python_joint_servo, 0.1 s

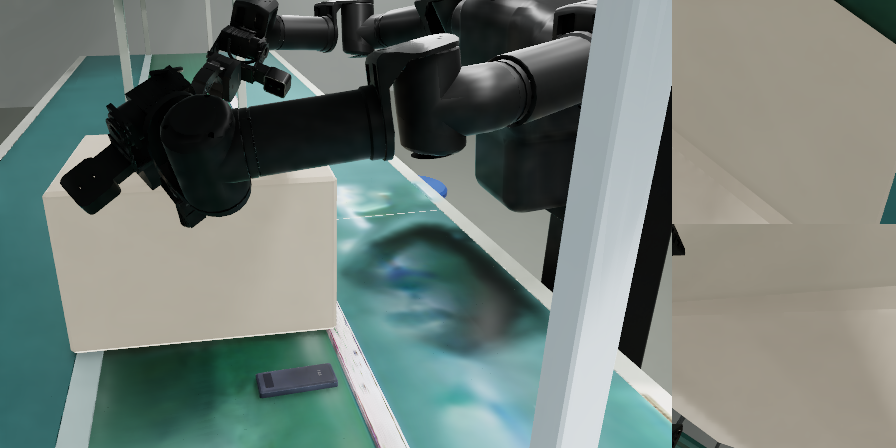R joints -63 -68 57 -92 29 -43 29, 554 -181 269, 52 65 -56, 2 64 77, 108. L joints -90 26 -97 -32 -141 57 75, 595 91 245, -7 -73 -68, 55 -60 58, 108. Camera 562 998 566, -22 -90 -38, -97 24 0
right.servo_j([-1.103, -1.194, 0.997, -1.614, 0.512, -0.758, 0.508])
right.gripper.move(0.108)
left.servo_j([-1.572, 0.460, -1.688, -0.553, -2.461, 0.989, 1.317])
left.gripper.move(0.108)

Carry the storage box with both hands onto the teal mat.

right.servo_j([-1.102, -1.191, 0.997, -1.624, 0.510, -0.747, 0.514])
left.servo_j([-1.567, 0.446, -1.684, -0.530, -2.454, 1.008, 1.322])
